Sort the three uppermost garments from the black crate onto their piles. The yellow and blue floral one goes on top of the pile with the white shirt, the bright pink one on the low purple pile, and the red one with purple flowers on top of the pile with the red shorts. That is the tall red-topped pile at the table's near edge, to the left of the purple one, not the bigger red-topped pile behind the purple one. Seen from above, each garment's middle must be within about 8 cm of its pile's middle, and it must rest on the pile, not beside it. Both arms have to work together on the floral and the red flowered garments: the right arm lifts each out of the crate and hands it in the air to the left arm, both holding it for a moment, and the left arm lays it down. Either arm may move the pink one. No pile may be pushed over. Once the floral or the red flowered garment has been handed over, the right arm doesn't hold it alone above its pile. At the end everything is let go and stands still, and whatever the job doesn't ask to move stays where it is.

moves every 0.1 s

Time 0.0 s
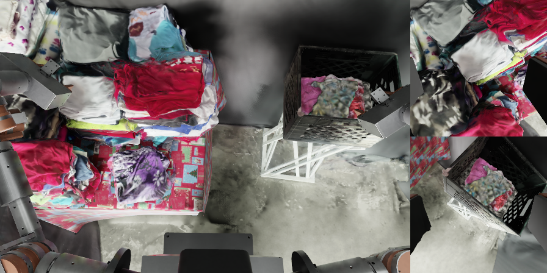C569 R611684344499582557581467549072e668677309 L399673358499583556577536447071e351672321

R503504504499502501500
R505506509499504502500
R510512515498507503495e514500487
R513516519497510503495e517500484
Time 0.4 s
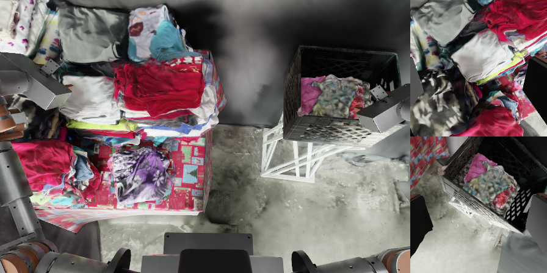C569 R615689348501584554585471544068e671679307 L399673358499583556577536448071e351672321

R519521524495513504500
R521525528494514505500
R526532533493518505495
R528535538493520506495
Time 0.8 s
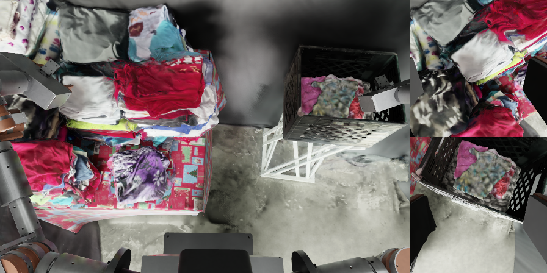C569 R625701361507589545595480523064e674683303 L399673358499583556577536448071e351672321

R528537539492520507495e502511498
R529538539492520507500e498510502
R529537539492520506500
R529538538492521506500
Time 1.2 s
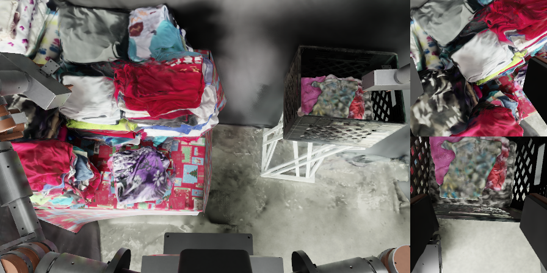C569 R639717377510594531599491494060e673688305 L399673358499583556577536448071e351672321

R525539537492520506500
R523540535492518506500
R520541532494516506500
R517542529495514505500
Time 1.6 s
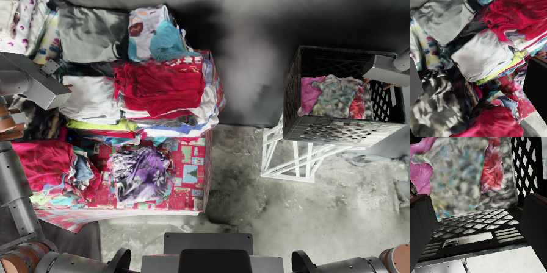C569 R650735391509598518595497468060e666693310 L399673358499583556577536448071e351672321

R514545524495511504500
R510546520496509503500
R506547515498506502500
R503547512499503501500
